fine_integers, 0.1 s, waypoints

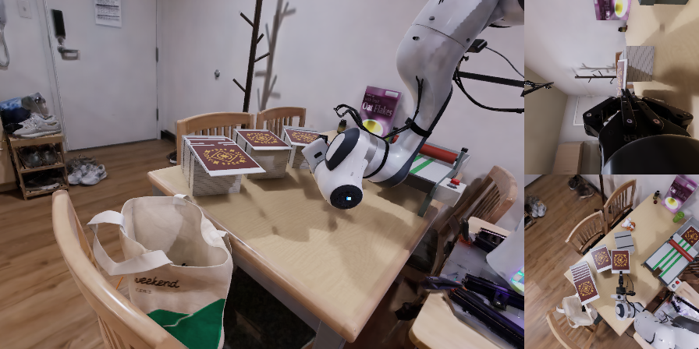R 593 48 159, 72 -70 -2, -2 2 -100, 4. Camera 152 821 439, 58 -70 -42, -71 -68 15
59346,4812,15925,-7506,17758,-17326,373

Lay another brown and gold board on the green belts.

53061,-442,17948,-5861,19005,-18748,5
